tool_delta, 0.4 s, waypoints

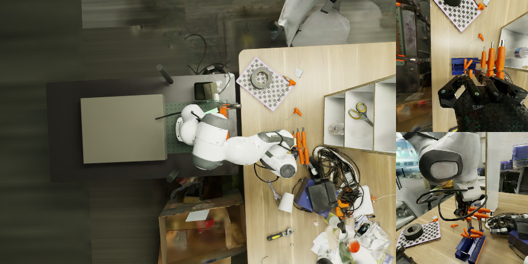R 398 1735 -108, 15 96 22, 98 -17 9, 20. Camera 1996, -4 100 -1, 100 4 0

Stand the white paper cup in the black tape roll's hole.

R327516488497514516500
